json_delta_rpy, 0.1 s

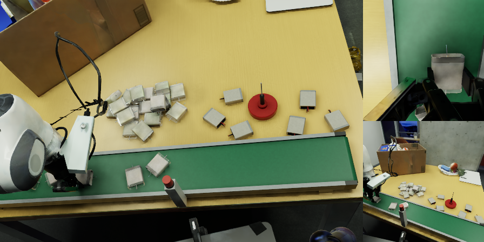R 504 204 55, 0 0 -100, -100 7 0, 40. Camera 109 -225 871, 53 16 -84, -6 -97 -22

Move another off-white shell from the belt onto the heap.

{"arm": {"position": {"x": -0.7, "y": -0.3, "z": 2.7}, "grip": 0.00}}
